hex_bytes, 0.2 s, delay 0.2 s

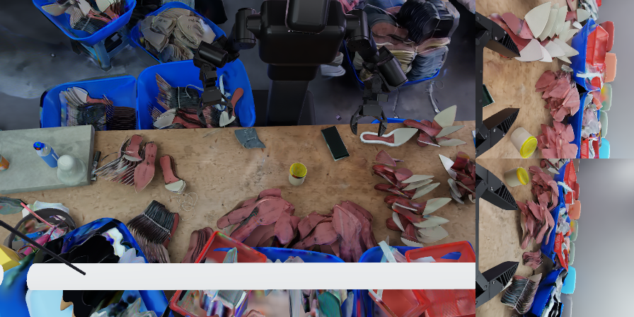R -72 1392 866, 25 26 -93, -96 -4 -27, 94. L 542 1461 842, -8 55 -83, -100 -6 6, 94. Camera 1668, 0 89 46, 100 0 0

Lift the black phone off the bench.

8008008008008008000006E38988308487337B3000
